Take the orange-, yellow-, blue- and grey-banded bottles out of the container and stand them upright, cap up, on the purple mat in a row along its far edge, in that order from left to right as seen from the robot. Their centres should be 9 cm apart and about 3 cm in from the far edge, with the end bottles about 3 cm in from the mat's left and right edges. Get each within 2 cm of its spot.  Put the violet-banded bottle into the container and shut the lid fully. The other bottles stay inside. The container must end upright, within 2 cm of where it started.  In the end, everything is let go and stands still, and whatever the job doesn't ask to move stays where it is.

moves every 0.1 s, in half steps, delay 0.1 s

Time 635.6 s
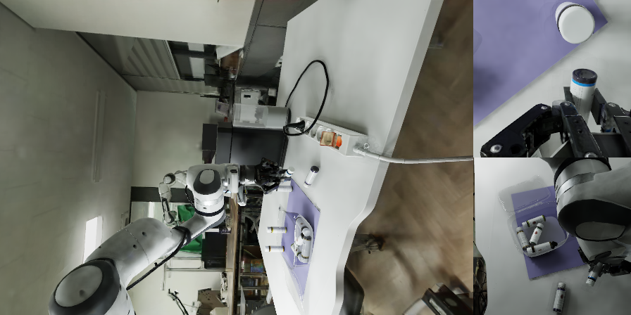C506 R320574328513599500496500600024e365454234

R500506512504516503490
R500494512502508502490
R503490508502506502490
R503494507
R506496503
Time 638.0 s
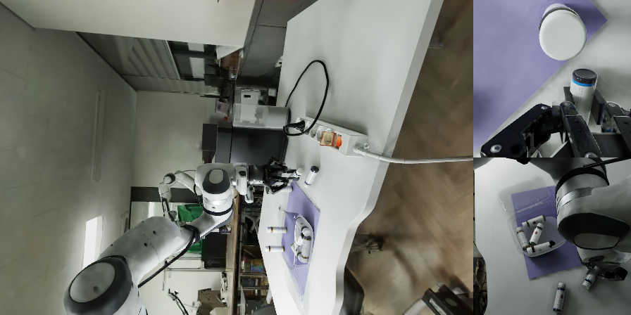C506 R321578328513599500503500600024e364459235

R497506510502498500531
R499504506500498500522
R499488504500498500513
R500470502502500502500
R502456498487500522500
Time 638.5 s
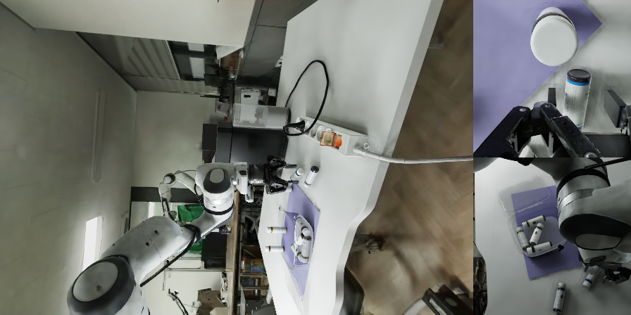C506 R319578330511599500503499600055e368459237

R503448494472502542500
R511444492467502562500
R519442493469504572500
R522448487483504576500
R518456472495506578500
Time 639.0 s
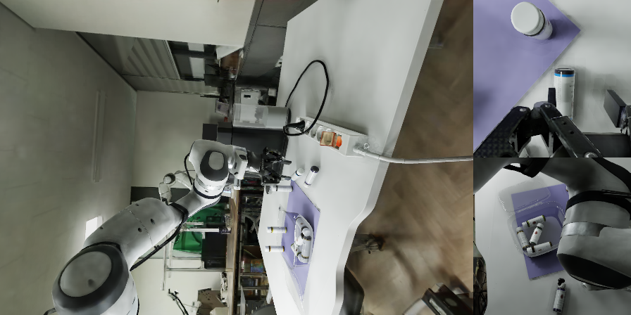C506 R320570335469594487504515599055e382456243

R512474461509504576500
R511488453518502573500
R510504449526500569500
R508514449533498565500e631506515
R505516454524498544500e592510509
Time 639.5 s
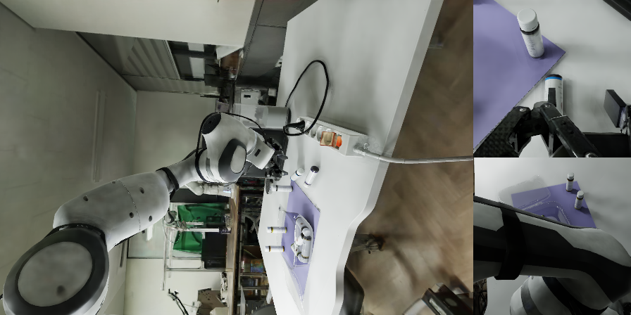C506 R322568335429571500503503600055e402453247

R500516458515496522500
R491512464505496505500
R483504467
R482502469
R489506468
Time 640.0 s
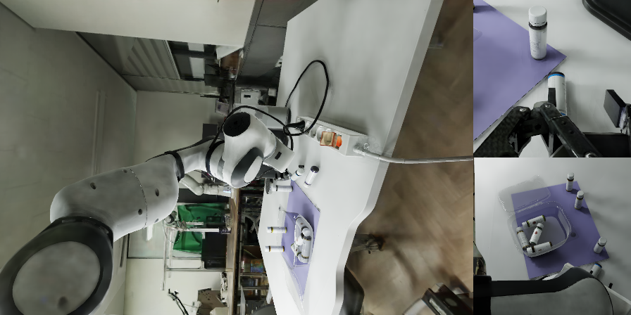C506 R322569333421562504503497600055e412455248

R496508471
R503504478
R508498487
R509496495
R508496499
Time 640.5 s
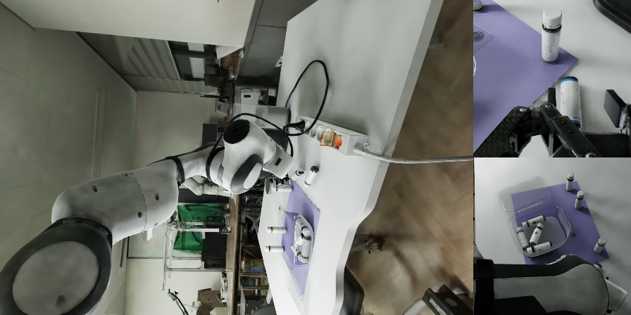C506 R321570329423563503502497600055e411454248

R506500501
hold
hold
R496502499
R496502499
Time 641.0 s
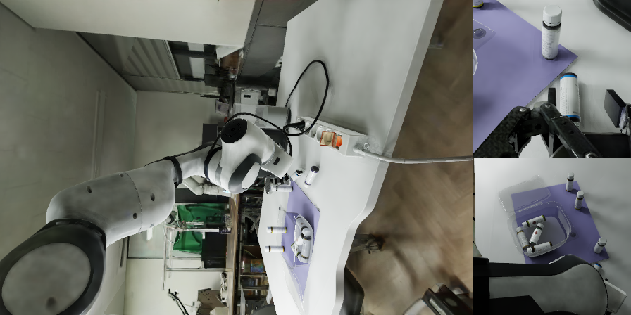C506 R322570329423564503502497600055e411453248

R496500501
hold
hold
hold
hold
hold
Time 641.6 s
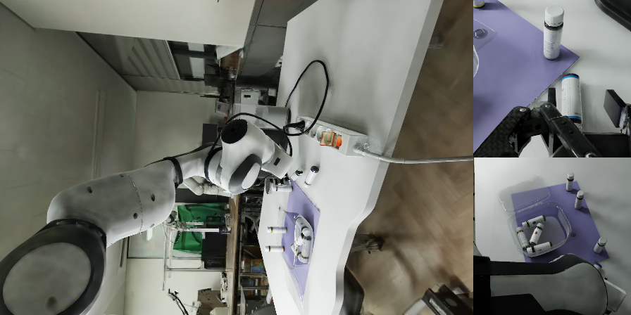C506 R322570329423564503502497600055e411453248

R496514497498500502492
R495530491496500501492
R495542491494502501494
R495552495493504503500
R494542501495504503500
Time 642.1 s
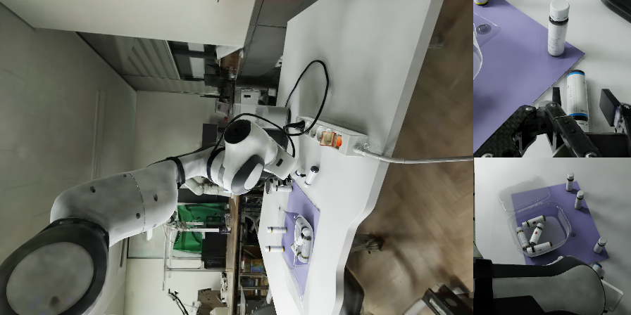C506 R322574327423564501501500600047e411454248

R495528507
R494516511
R494508513
R494506511502502502460
R495506509502502502460
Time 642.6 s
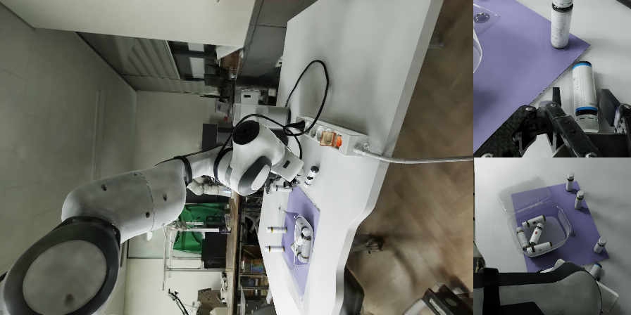C506 R322576327423563501502501600044e411457249

R493506507502500500460
R493506505502500500467
R495504503502500500476
R498504502502500500477
R498504502500500500477
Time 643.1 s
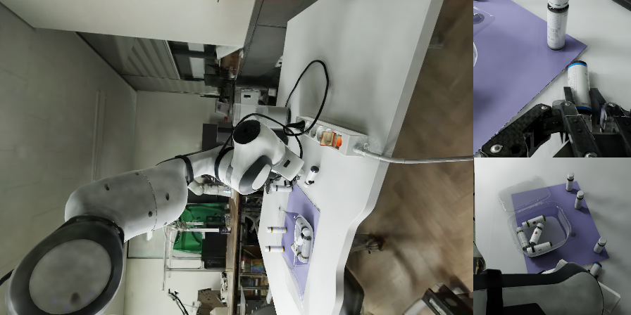C506 R321577328422563501503501600023e410457249

R498504502
R498504502
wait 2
R500480500504498499490
R500456500506496499490
R502426500510494497490
R504400499513494496490
R509372493513492492490
R515356482512490488490
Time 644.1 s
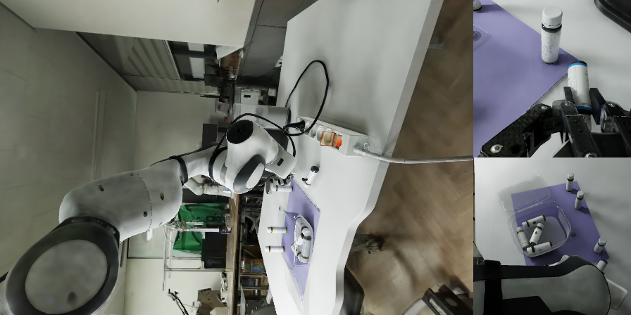C506 R319568331422562504501495600023e409453247

R513364468522476471490
R510380457533462454490
R500406445539450443490
R494426445544444438490
R490446444544440438490
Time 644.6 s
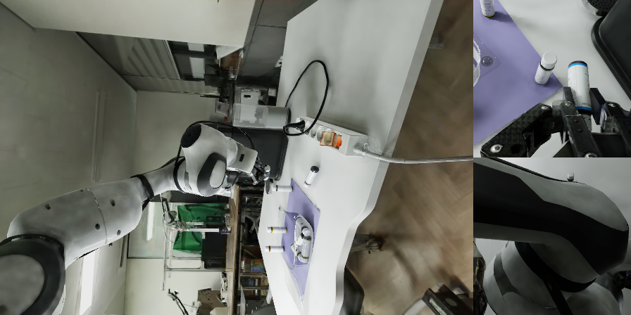C506 R314549330435576502474475593023e402439240

R491458448543440440490
R495472451543436444490
R496480455542434448490
R498486457539430451490
R498490461539426453490e448468452
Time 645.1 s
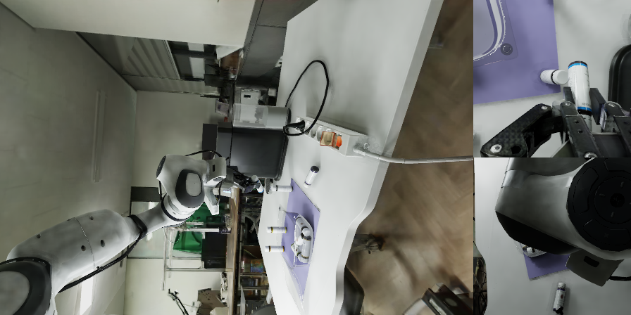C506 R304545322460592505430467563023e388432233

R497492465539424457490e454472457
R494494469538420461490
R492494473539418467490
R491496476539416471490
R491504480542416478490
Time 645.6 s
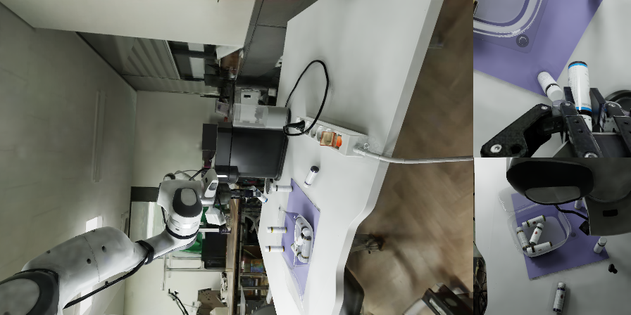C506 R296547316476596512404474512023e379431229

R489512478541416482490
R488524474542416488490
R484530471544414492490
R482538469547416499490
R483542467548416503490
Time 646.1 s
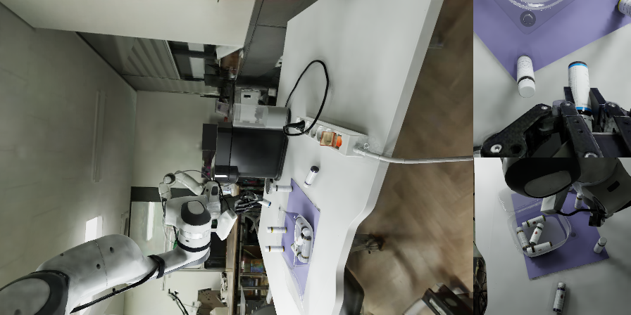C506 R288552312471592525412485455023e377434229

R491552466549422509490
R498558469550426515490
R512556475542440516490
R520552485536452513490
R523528493523470507490
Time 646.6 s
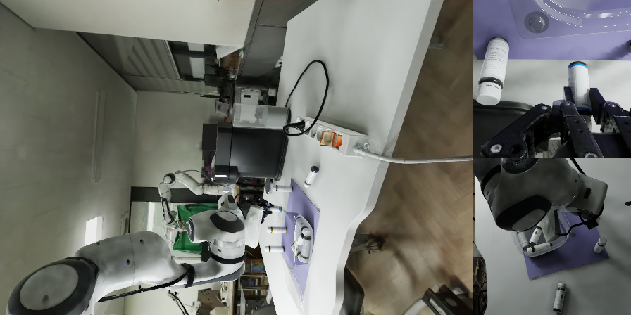C506 R284565307450580533440496420023e377442235

R518506499516482504490
R514486502510492501490
R514476504506494499490
R514478504505496497490
R516478504505496497490
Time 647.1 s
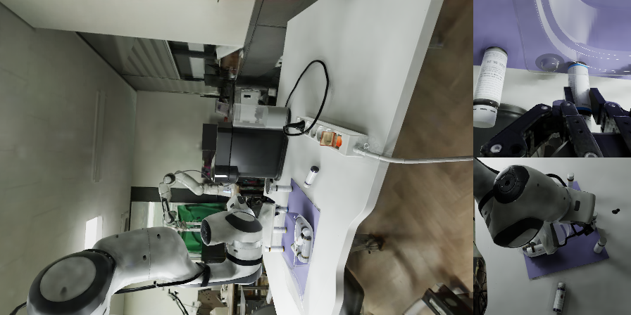C506 R284568306446577534446499416023e377446238

R516480504
R516484502
R514490498
R511498492
R508502489
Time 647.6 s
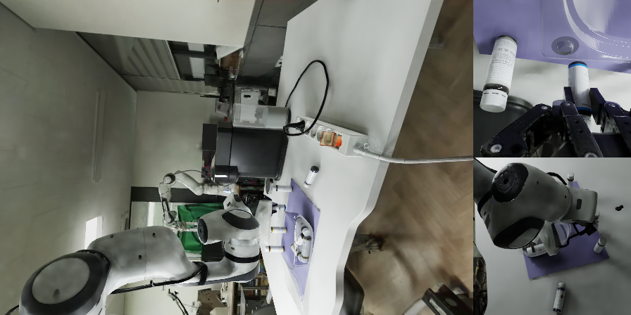C506 R285565308446577535447501415023e378445237

R505504491
R501502496
hold
hold
hold
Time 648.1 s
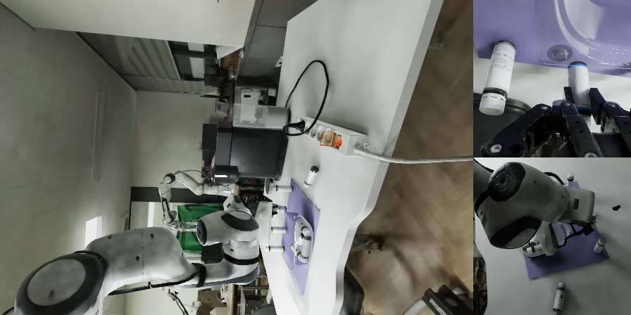C506 R286566306447577534447501415023e378444237

R498510502
R497518504498502502490
R497522504
R495526503
R495524503
R493522503
R493516505
R491514507
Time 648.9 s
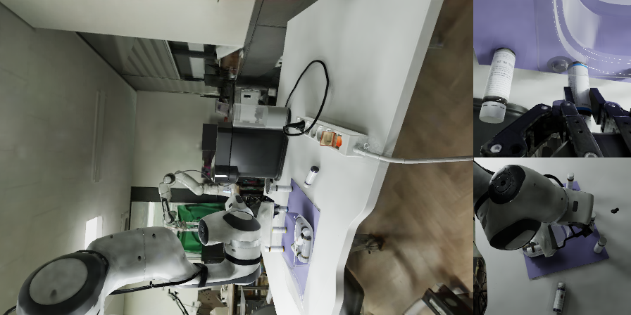C506 R287568306447578534447501415023e378445237

R491512507498502502536
R491512507498502502536
R491510507500502502535
R491508509500502502526
R495490503502502502517
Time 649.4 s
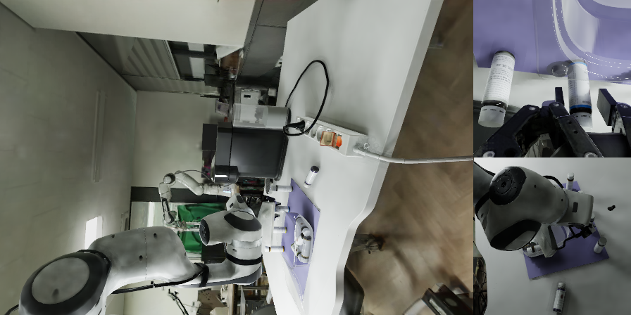C506 R287569306447578534447500416051e378445238

R502470498502500500508
R512446490505498497500
R521426483507498495500
R544408476494518497500
R565398467482540499500
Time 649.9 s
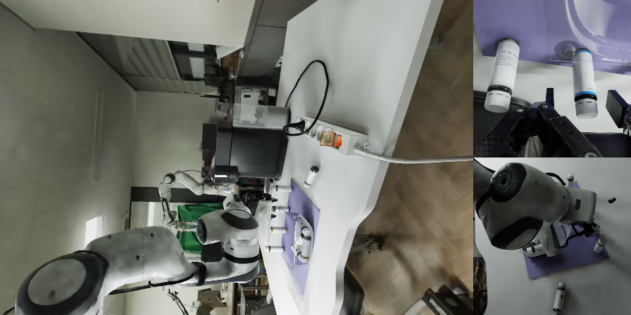C506 R286562308447577536446501416059e379441235

R591412471470562500500
R609430474462574500500
R615452476457580502500
R616470479457582504500
R611484484457582504500
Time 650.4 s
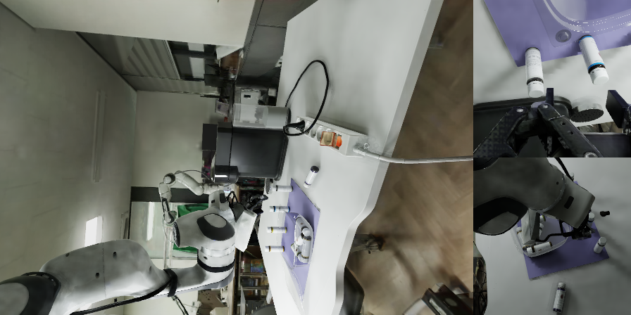C506 R300552309460583539416483448059e381428227

R605492485457582506500
R595496488457584506500
R591498489457584506500
R586498490457584506506
R582498492458584508506
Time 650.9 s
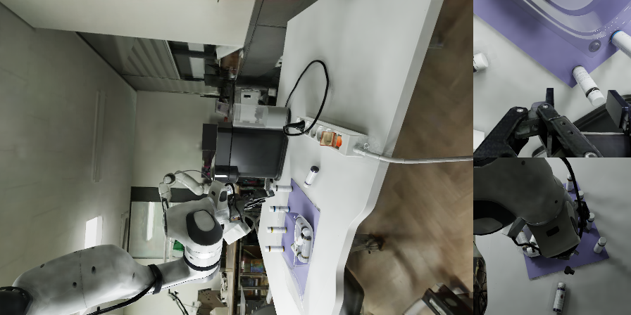C506 R317554311475591532404472503060e383423223

R579500497458584508500
R576502503458584508500
R574506505458584508500e495496491
R572508508458584510500e496500499
R572514508458582510500
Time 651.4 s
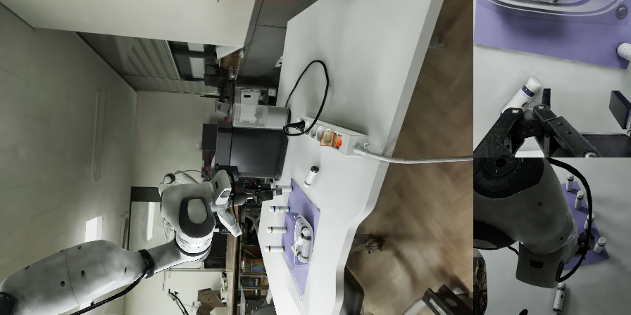C506 R333556313483597518422476558065e384422222

R573522513458582510500
R576542517458582510500
R578560521458582510500
R554552516471558508500
R527536512481534505500
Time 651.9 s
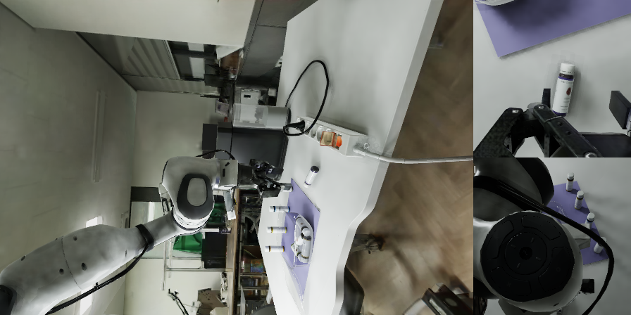C506 R348562316483599502461491592065e385425226

R502516502492518503500
R488502496493510503500
R489496494495506503500
R491494493495504503500
R495496495
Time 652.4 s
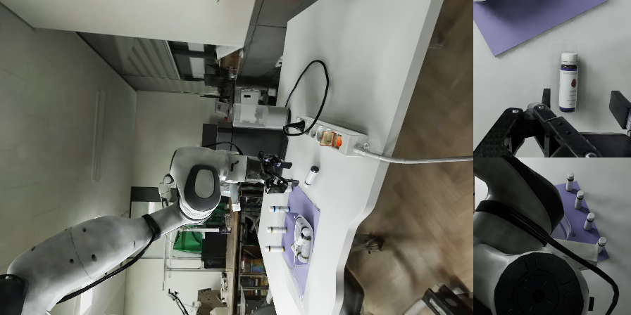C506 R349565317482598500467494594065e385428229

R499498496
R501498496
hold
hold
hold
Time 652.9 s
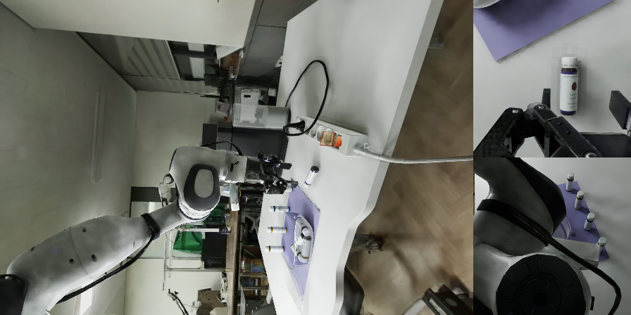C506 R348565317482598499468495594065e385428229

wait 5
R503524496498500498484
R503548496496500497484
R503564496494500497487
R502572500494500497500
R499572508
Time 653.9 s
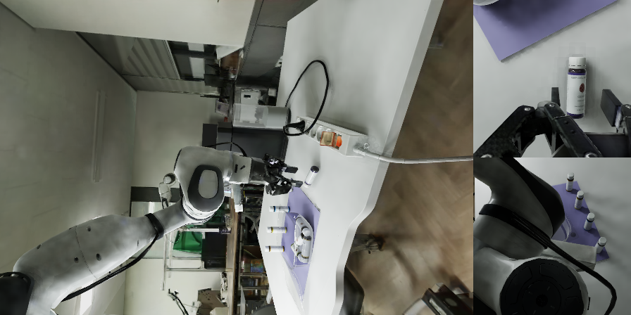C506 R349570314483598496468498595049e384430230

R494568515496500497500
R493550519
R493534519
R493520517
R494512515
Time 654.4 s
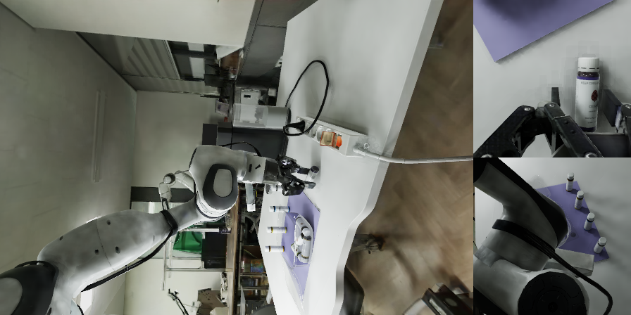C506 R349577314484599494467501595049e383435234

R494510513502500500460
R496510512502500500460
R497510510502500500460
R497510506500500500465
R499506504500500500474
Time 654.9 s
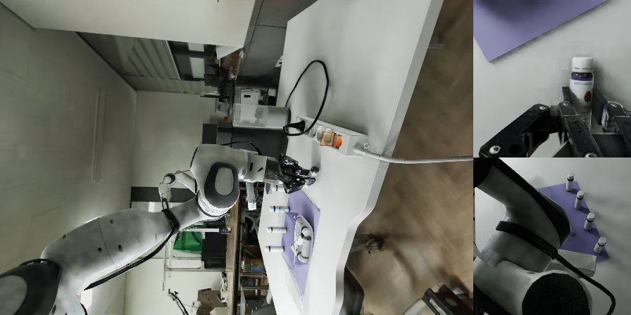C506 R349578316484599494467500595024e383436234

R499506504500500500478
R499506504500500500478
R499506504500500500478
R499506504
R500506502
R500506502
R500506502
R500482502504500501490
R500458502506500503490
R500430502508500503490
R500404498510500503490
R481386475509492505490
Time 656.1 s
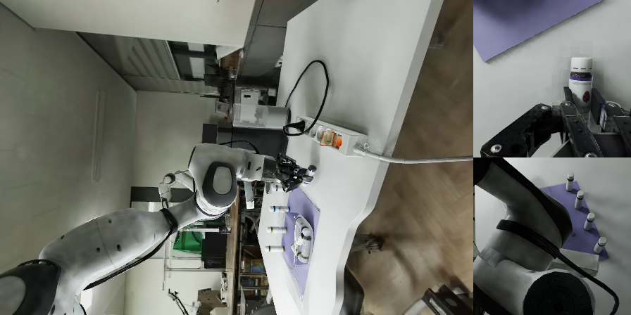C506 R347574318483598497467497595023e383434232

R468380445509482505490
R437388404511464506490
R413396374513450506490
R398412356518438505490
R396424351521430505490
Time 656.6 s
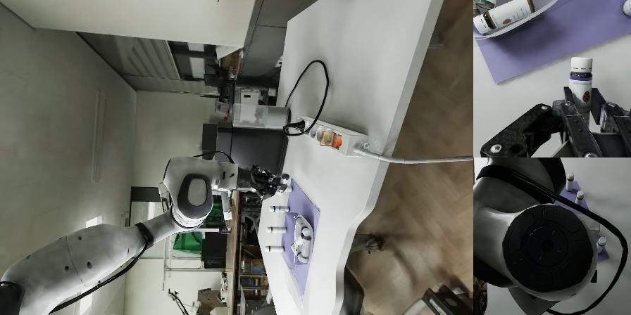C506 R332557309478597500451489586023e383424223

R399450350521428505490
R404470355523430505490
R434524383522438503490
R460572411520446503490
R492566446514464502490
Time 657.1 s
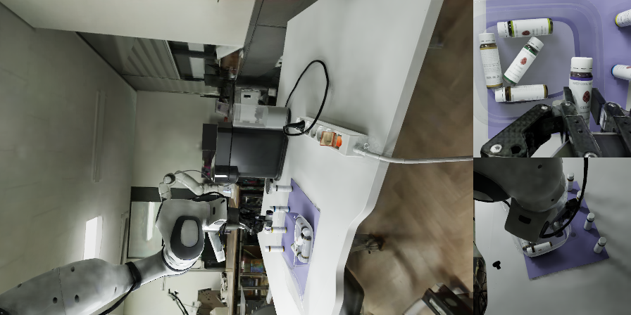C506 R310555286473596501422477559023e381418216

R510546475508478501490e490512511
R515516494506488501490e498502500
R512494500506494501490
R508484501506494501490
R506484499506496501490
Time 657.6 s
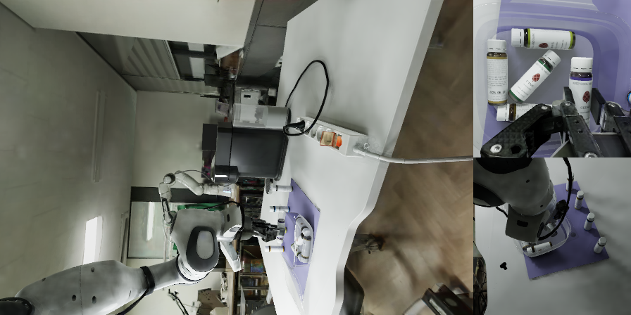C506 R310563283473596501418476552023e378421218

R507486497
R507488495
R509492491
R509496491
R509498493
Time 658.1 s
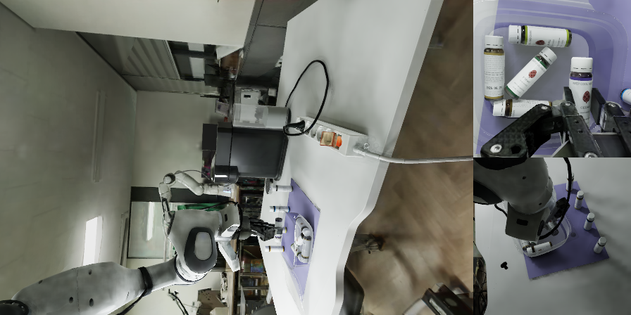C506 R310561283472596502418475551023e379420217

R507500497
hold
hold
hold
hold
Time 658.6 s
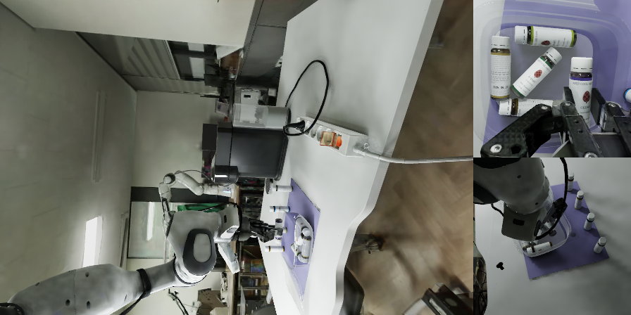C506 R311561283473596502417475551023e378421217

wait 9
R493526503496500499490
R489552506494500499490
R484574510492502499490
R480590515490502499490
R477584517492502501490
R479574519494502501490
R481550517
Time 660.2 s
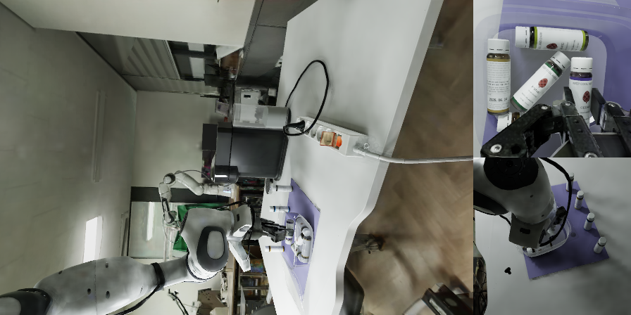C506 R310573283474597498418479553024e376426222

R486532516
R491526507
R493520505
R495512505498500500514
R495508505498500502513
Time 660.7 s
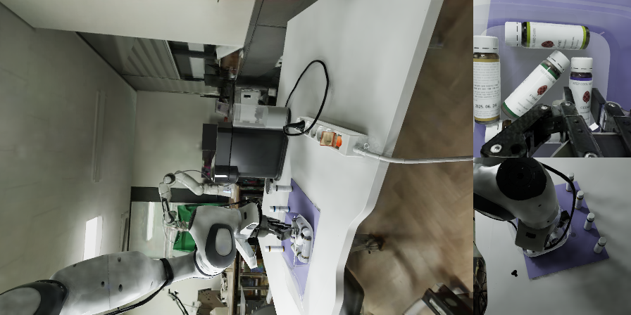C506 R309576284474596498418479553024e374430224

R495506505500500502513
R495504505498500502505
R502476500502498500500
R507446497504498501500
R516408490510496501500
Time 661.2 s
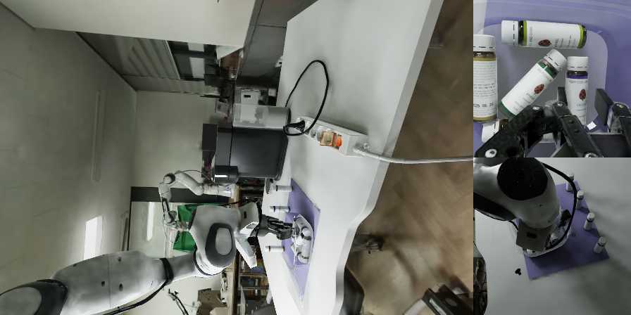C506 R308574285473596499418478553036e375428223

R525374481512496502500
R532376446490490501500
R537388414468484499500
R538424378447478506540
R538454362439474515540
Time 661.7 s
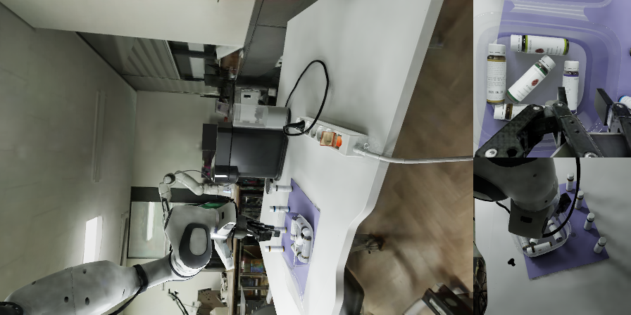C506 R309555278471595489416481550038e381419216

R536484350453472533540
R531502343467474548539
R528510350494476556530
R528510363516478559520
R526506389533482553512
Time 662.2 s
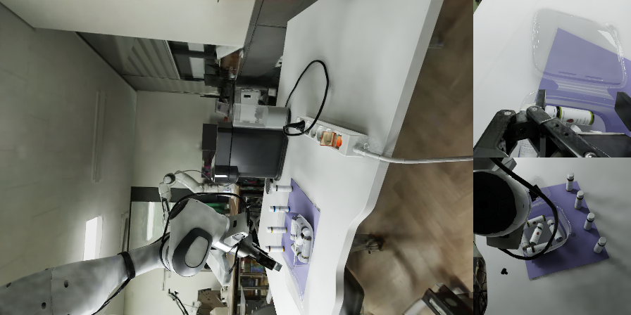C506 R311556254448578466417463541084e389415215

R528500421533488535500
R527502429539488534500e516472462
R521502440542488532500
R519502452536490528500
R520508448542490530500
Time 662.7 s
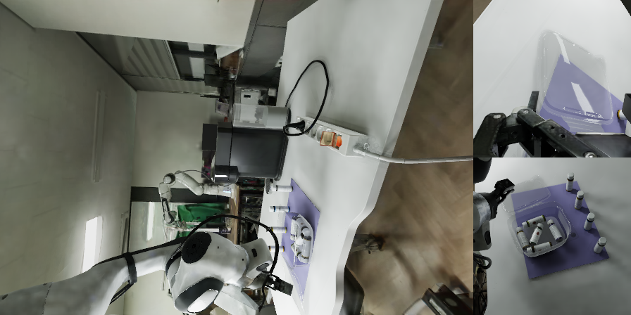C506 R313558241431569479428435525087e392412213

R513512449546488533500
R508508459538490528500
R505518454542488532500
R495534465545486535500
R488552474553486540500
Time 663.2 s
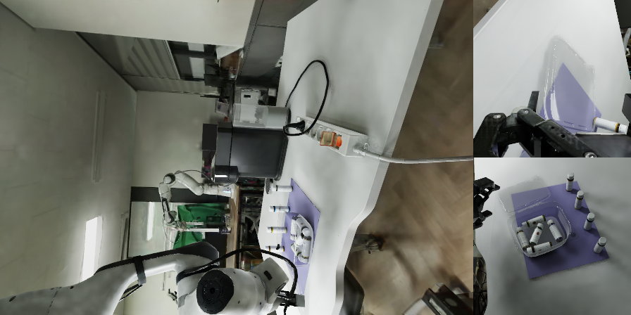C506 R313561234420559491441419500087e393414216

R494546487536490530500
R499536496522496517500e500546557
R497518504509500509500e500526530
R491502509505500505500
R489494506
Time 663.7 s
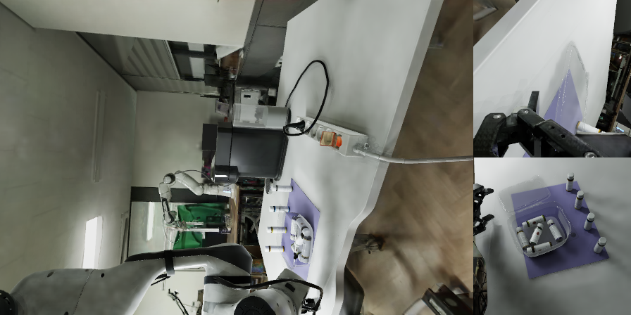C506 R314567231414551496450414485087e393421224

R489494504
R494496499
R496498497
hold
hold
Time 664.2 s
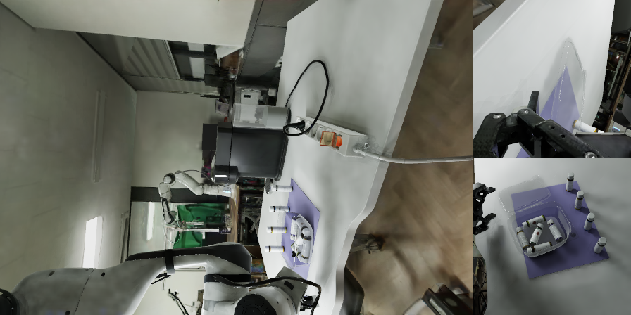C506 R312567232413550497451414484087e393421225

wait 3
R490504499498500502500
R478510499497498504500
R466512497497498506500
R458516498495496505500
R454516499497496506500
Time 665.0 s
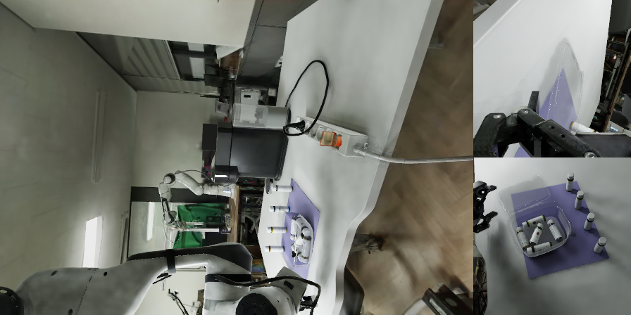C506 R309567232412548496453413484087e392422225

R454516499497496506500
R454512499497496506500
R456510498497496506500
R468508499
R478508499
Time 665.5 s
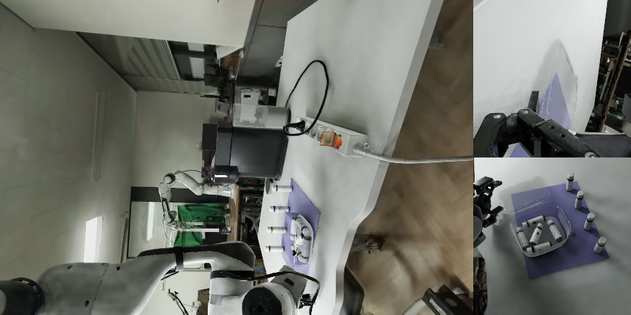C506 R302568231411545493456412483087e389425228

R481490491498502502500
R478472483500506502500
R474450474501508506500
R475432466501508508500
R481414465500506512500
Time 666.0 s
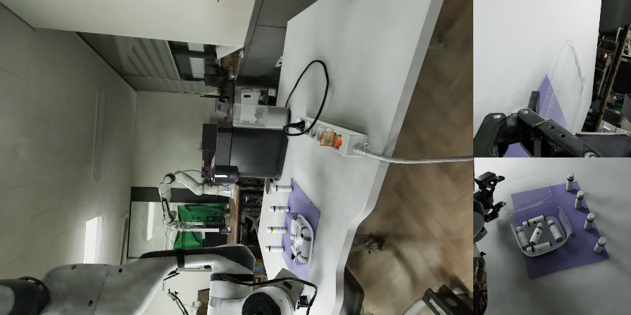C506 R297564230410543497458410486087e388424226

R489400468502506516500
R501388480502508516500
R511382494500510514500e524414390
R523380511499512508500e527408369
R529378522497512504500
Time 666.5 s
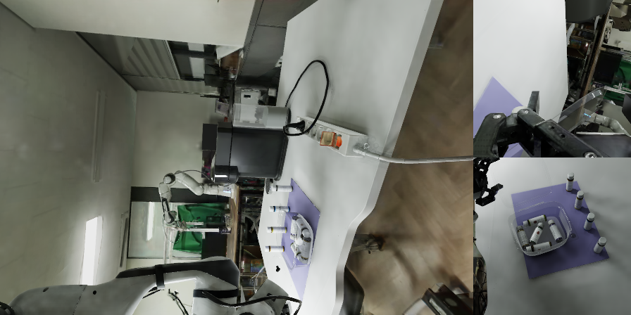C506 R294546229405532503467406486087e390413213

R540388542497512495500
R552400558497512490500
R564424574497512479500
R571446583494510473500
R570468589489512466500
